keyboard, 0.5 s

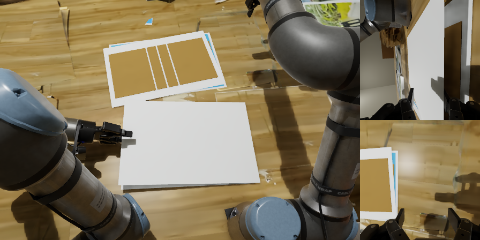R 312 650 798, -12 99 -3, 97 13 22, 80. L -175 789 337, 94 34 1, -34 94 -1, 50. Camera 852, 1 89 46, 100 -1 0

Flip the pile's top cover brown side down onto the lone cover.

L> a19 f9 s1 j10
